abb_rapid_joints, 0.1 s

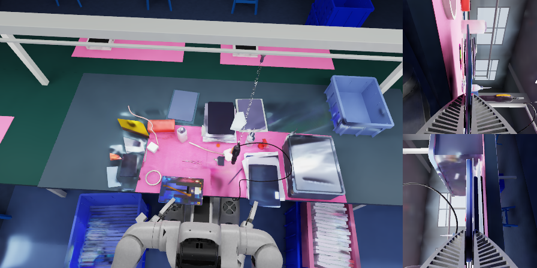R joints -148 4 -9 -106 100 20 52, 246 -294 35, 94 -35 2, 2 0 -100, 10. L joints 148 20 -10 -106 -86 26 -52, 234 163 41, 84 -55 -1, 0 -1 100, 9. Camera -104 -6 1400, 50 2 -87, 6 -100 1
T_ROB_R: MoveAbsJ [-148.1,3.8,-8.6,-105.6,100.2,20.2,52.5], vmax, fine, tool0;
T_ROB_R: g_MoveTo 10.5;
T_ROB_L: MoveAbsJ [148.3,20.3,-9.9,-105.7,-86.2,25.5,-52.4], vmax, fine, tool0;
T_ROB_L: g_MoveTo 8.9;

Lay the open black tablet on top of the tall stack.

T_ROB_R: g_MoveTo 0.0;
T_ROB_L: MoveAbsJ [148.9,20.5,-10.2,-106.6,-86.6,25.9,-52.3], vmax, fine, tool0;
T_ROB_L: g_MoveTo 0.0;
